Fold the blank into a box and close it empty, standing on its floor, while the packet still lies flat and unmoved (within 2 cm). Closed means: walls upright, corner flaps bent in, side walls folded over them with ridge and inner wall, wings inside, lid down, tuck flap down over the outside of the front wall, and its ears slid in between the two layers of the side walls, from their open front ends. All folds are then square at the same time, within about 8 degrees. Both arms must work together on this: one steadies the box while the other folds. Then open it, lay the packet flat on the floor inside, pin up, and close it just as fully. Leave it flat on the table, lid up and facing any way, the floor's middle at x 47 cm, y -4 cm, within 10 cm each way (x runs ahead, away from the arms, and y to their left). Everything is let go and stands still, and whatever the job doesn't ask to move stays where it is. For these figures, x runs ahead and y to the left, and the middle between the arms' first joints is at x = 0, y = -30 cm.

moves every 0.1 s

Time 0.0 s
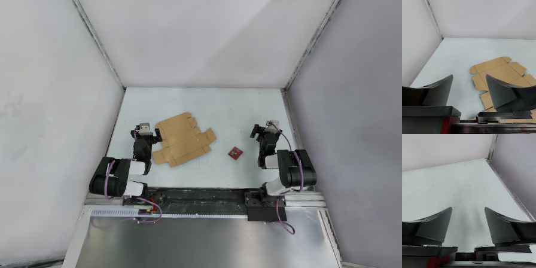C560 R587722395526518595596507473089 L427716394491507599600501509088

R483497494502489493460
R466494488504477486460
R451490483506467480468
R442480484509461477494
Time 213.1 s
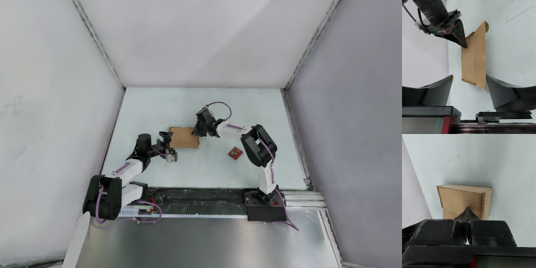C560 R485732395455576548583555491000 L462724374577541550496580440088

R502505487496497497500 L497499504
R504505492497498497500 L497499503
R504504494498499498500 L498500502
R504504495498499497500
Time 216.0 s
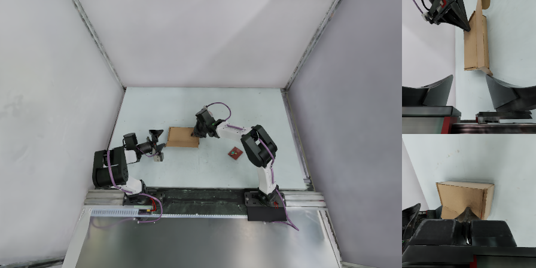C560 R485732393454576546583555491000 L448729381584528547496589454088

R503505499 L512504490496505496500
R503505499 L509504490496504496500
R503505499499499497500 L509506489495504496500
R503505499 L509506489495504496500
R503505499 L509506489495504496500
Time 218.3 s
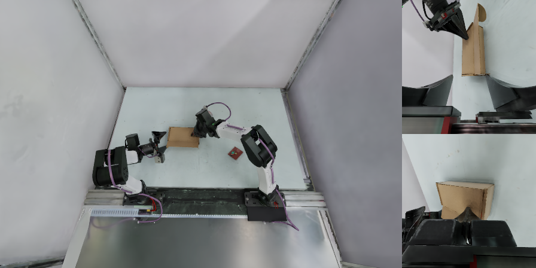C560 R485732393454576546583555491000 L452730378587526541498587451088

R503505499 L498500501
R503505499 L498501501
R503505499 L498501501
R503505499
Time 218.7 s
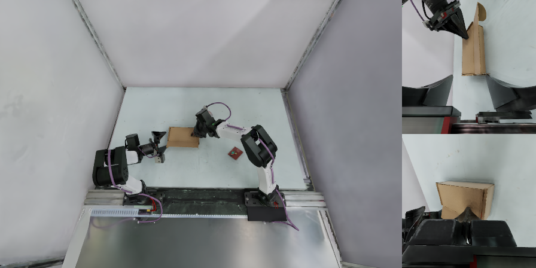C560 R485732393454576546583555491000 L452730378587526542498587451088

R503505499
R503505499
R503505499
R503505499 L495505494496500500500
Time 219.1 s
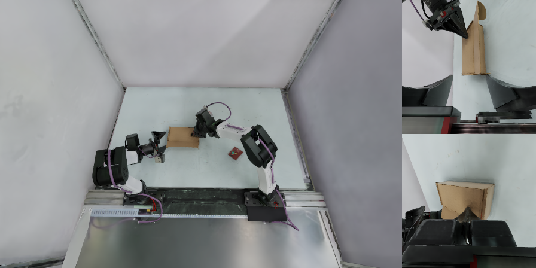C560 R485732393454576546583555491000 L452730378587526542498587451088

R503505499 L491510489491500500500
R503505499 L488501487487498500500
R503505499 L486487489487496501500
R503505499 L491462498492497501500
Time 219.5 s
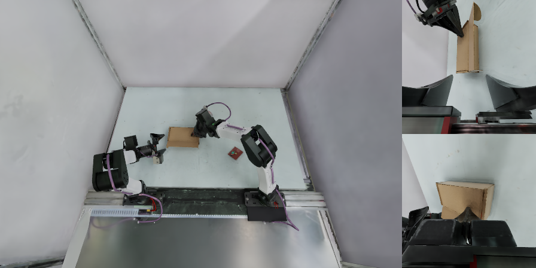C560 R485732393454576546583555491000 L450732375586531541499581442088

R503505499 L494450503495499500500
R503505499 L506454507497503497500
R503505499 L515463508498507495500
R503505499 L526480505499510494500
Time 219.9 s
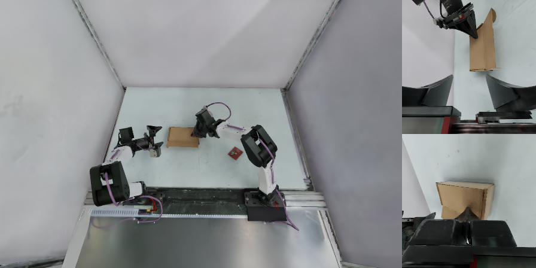C560 R485732393454576546583555491000 L448717378585531542498583444088

R503505499 L533488503501512493500
R503505499 L527502501500510493500
R503505499 L518509500500507494500
R503505499 L510512498499505495500
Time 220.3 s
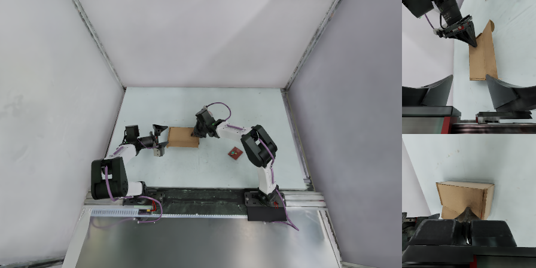C560 R485732393454576546583555491000 L456719379589529534496582443088

R503505499 L507511495499504496500
R503505499 L507507494500504496500
R503505499 L506506494501504496500
R503505499 L506506494500503496500
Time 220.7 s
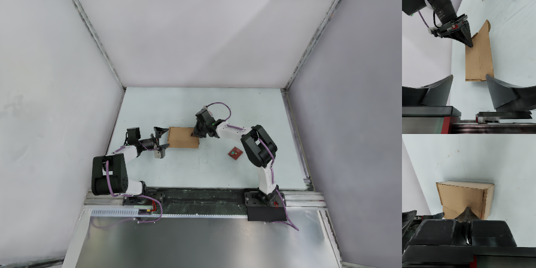C560 R485732393454576546583555491000 L456723378590528534496581442088

R503505499 L505503496500503496500
R503505499 L505503496500503497500
R503505499 L505503497500503497500
R503505499 L505506496499503497500
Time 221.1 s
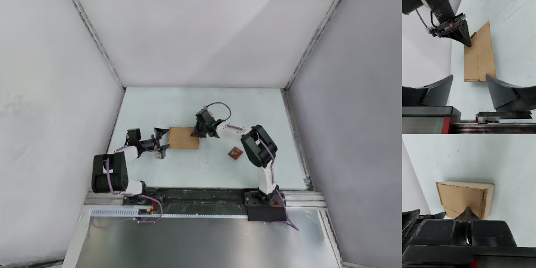C560 R485732393454576546583555491000 L456724378590528534496582442088

R503505499 L505507495498503497500
R503505499 L505505496498503497500
R503505499 L505502496499503497500
R503505499 L505500497500503497500
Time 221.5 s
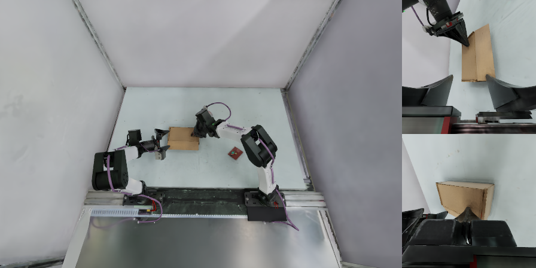C560 R485732393454576546583555491000 L456726377590529533496581441088

R503505499 L505499496500503497500
R503505499 L505498496500503497500
R503505499 L505498496499503497500
R503505499 L505499496499503497500
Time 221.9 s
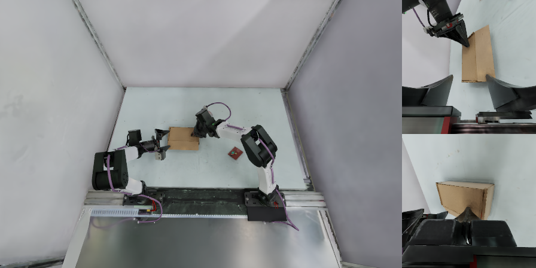C560 R485732393454576546583555491000 L457726377590527533496581442088

R503505499 L504499497499502497500
R503505499 L503499498
R503505499
R503505499
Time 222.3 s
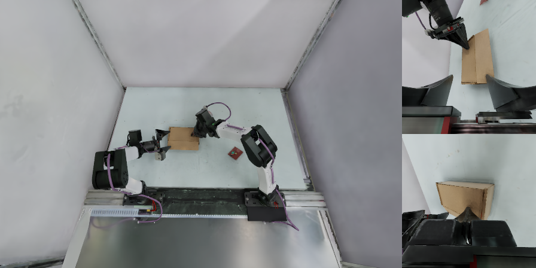C560 R485732393454576546583555491000 L458726376592526531497581441088

R503505499
R503505499
R503505499
R503505499 L499501509501491504500
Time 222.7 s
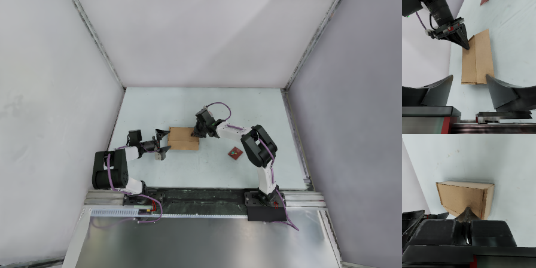C560 R485732393454576546583555491000 L458726376592525531498581441088

R503505499 L498502518502482508500
R503505499499499497500 L503504518502477512500
R503505499 L504500522504474513500
R503505499 L505499522505475513500
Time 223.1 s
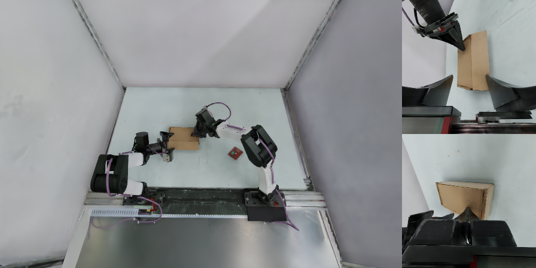C560 R485732393454576546583555491000 L464730375585534539496579438088

R503505499 L503502521505476512500
R503505499 L501503521505479511500
R503505499 L500501520505481510500
R503505499 L499500520505485508500
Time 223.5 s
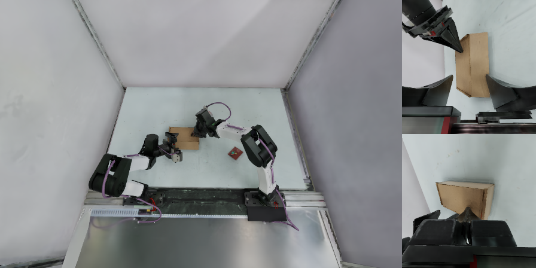C560 R485732393454576546583555491000 L469733377577542548495579439088

R503505499 L499500518504488506500
R503505499 L496499519504491504500
R503505499 L495495520505493502500
R503505499 L495491520506494501500
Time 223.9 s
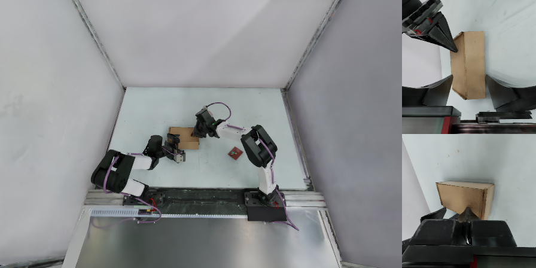C560 R485732393454576546583555491000 L469737377573547549494577436088

R503505499 L496487520507495501500
R503505499 L496485519507495501500
R503505499 L496485519507495501500
R503505499 L496485519507495501500
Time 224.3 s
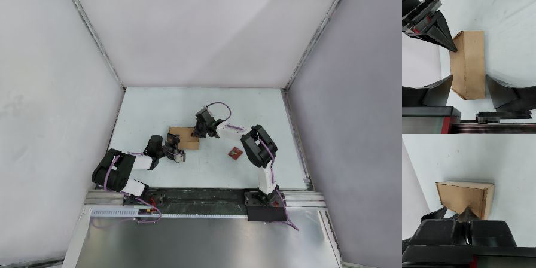C560 R485732393454576546583555491000 L469737377573547550494577436088

R503505499 L496485519507495501500
R503505499 L496486516506496500500
R503505499 L497488512506497500500
R503505499 L498488511505498500500
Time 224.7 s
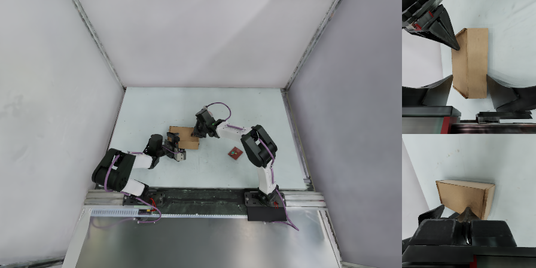C560 R485732393454576546583555492000 L469736380571547552495578437088

R504505500 L500489509505499500500
R503505500 L500490508505499499500
R503505499 L502490506505500499500
R503505500 L502491505504501498500
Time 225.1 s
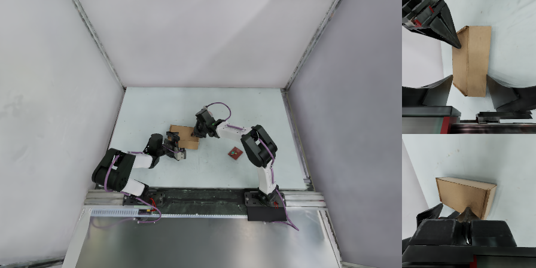C560 R485732393454576546583555492000 L468736381570547554495578438088

R503505500 L503491504504501498500
R503505500 L503491504504501498500
R503505500 L504492503504501498500
R503504500 L504492503504501498500
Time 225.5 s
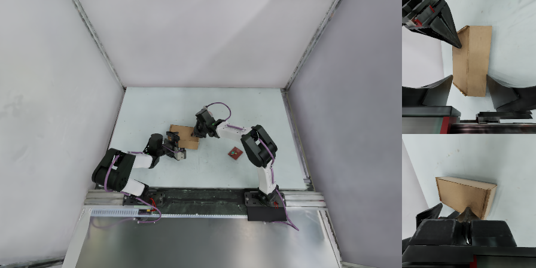C560 R485732393454576546583555492000 L468736381569547555496578438089

R503505500 L503492503503501498500
R503505500 L503493502503501499500
R503505500 L502495501
R503505501 L502500498
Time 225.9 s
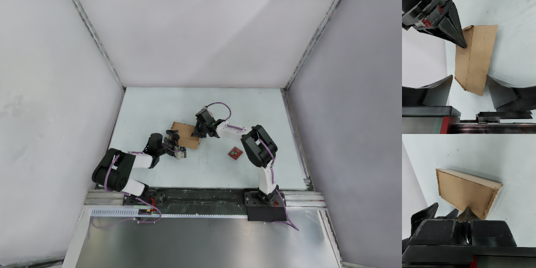C560 R485732392454577545583554492000 L468734383570544557497581441089

R502505501 L501502498
R502504501 L501503497
R502504501 L500504497
R502504501 L500504497
R502505501 L500504497
R504501502498503497500 L499507487496502502500
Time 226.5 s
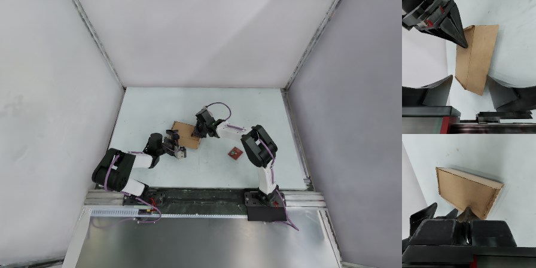C560 R485732392455577545584554492000 L468733383570543557497581442089

R506497504497506496500 L497509478494504503500
R507494506497514495500 L499508475494508506500
R508491509498522494500 L500510474493511508500
R508489510501523493500 L501516475491512510500
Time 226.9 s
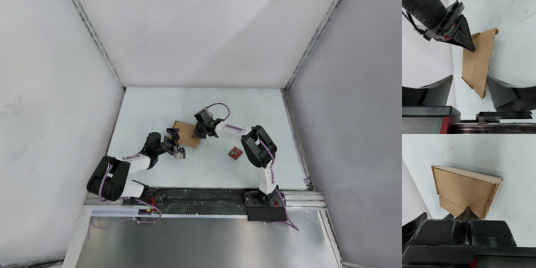C560 R486733390462581544585550482000 L471726381575539554492585449089

R509487511503523491500 L501522475488512510500
R508485529506518490500 L504517480487511506500
R506483545509514489500 L505512485487510503500
R503482549510510493500 L502515487487506502500
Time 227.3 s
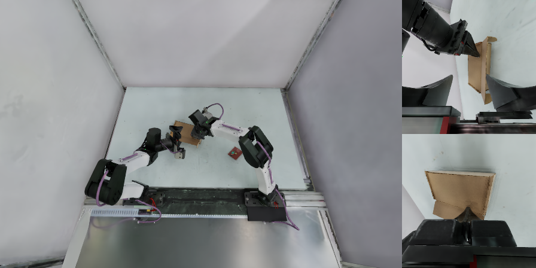C560 R487732390475585546587540472000 L474721380580539546485587452089

R498482551512508496500 L498521491487503502500
R500480549512507498500 L494528493486501503500
R498479552513507499500 L493530496486499504500
R498483549513507501500 L493536496485498505500
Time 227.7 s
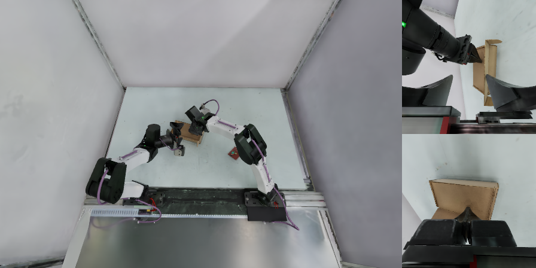C560 R485732396481586548589536471000 L476716383583535543486588455089

R498487544512506503500 L494541493484498506500
R499487537511505504500 L493542490484497506500
R499490536511505504500 L492539489485497505500
R499493535511505504500 L492535489487497505500
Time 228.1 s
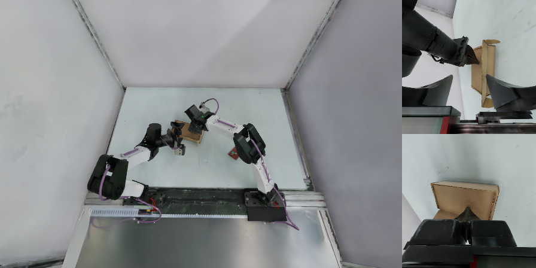C560 R485732399481585549589536471000 L476718384583537542485587453089

R499494535511506504500 L491534489487497505500
R501496532510506503500 L492534488487497505500
R503499529509506503500 L491535488487497505500
R505501527508505502500 L492533488487498505500
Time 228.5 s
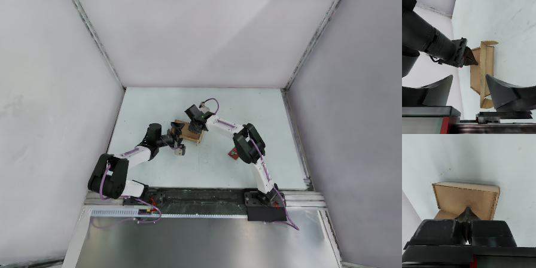C560 R484732400480584551588538472000 L476719384583538541485586451089

R506503525508505501500 L492530489488497505500
R507503524507505501500 L493524489490498504500
R508503523507505500500 L494517492494498503500
R508503522506505500500 L496509495496499501500
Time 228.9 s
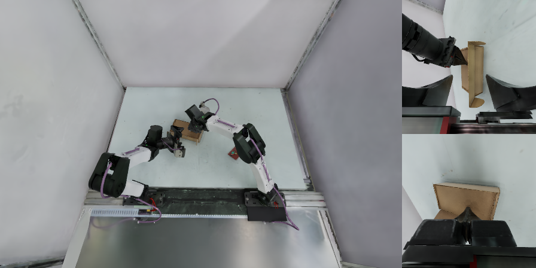C560 R484732401479583552588539472000 L475725381581544539482581444089

R508503521506505500500 L498503499
R508503521506505499500
R508503521505505499500 L500497502
R508503520505505499500 L501497501
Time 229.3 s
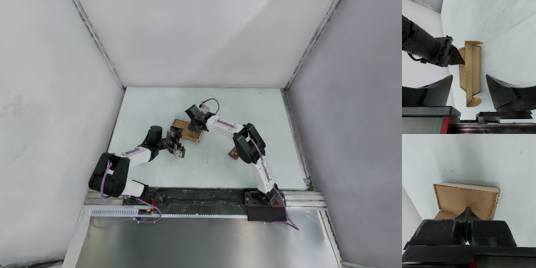C560 R484732401479583552587540472000 L474727380580546539482580442089

R508503520505505499500 L501497501
R508503520505505499500 L501497501
R508503520505505499500 L501497501
R508503520505505499500 L501497501
R508503520505505499500 L501497501
R508503520505505499500 L501497501
R508503520505505499500 L501497501
R508503520505505499500 L501497501
R508503520505505499500 L501498501
R508503520505505499500 L501497501
R508503520505505499500 L501498501
R508503520505505499500 L501498501
R508503520505505499500 L501498500
R508503520505505499500
R508503520505505499500
R506502508501502499500 L497495494497502501500
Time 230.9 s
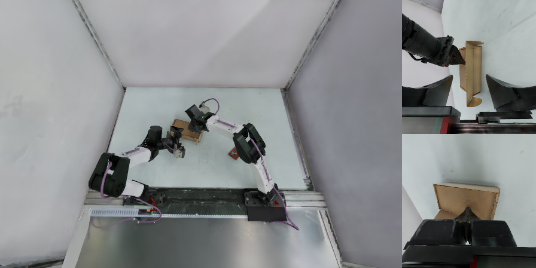C560 R484732401479583552587540472000 L474726380580545539483580443089

R505500495497499499500 L493492488494504502500
R505492499499501499500 L491478492495503502500
R507483506502503499500 L492465499498503501500
R511479511505506499500 L496461506501502501500
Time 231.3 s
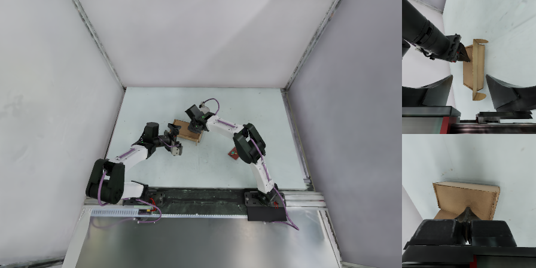C560 R484732400479583551588539472000 L472718381581545538483579441089

R514475515508508499500 L496464509502502501500
R517475525508507500500 L499475514502502501500
R518474535509506501500 L500482519502501501500
R518476541509506502500 L504492522502501501500
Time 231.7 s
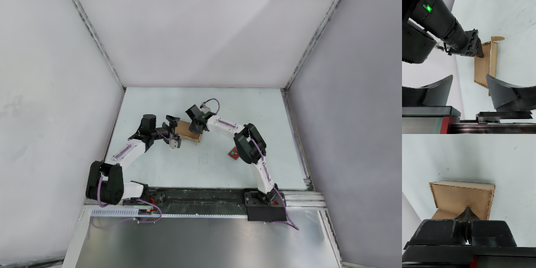C560 R486732399481585550588537471000 L471709386581543540484582445089

R519478545510506503500 L506502524501501501500
R515482543510506503500 L507514521
R507487537510505504500 L507518521500501501500
R500490531511504504500 L505513512
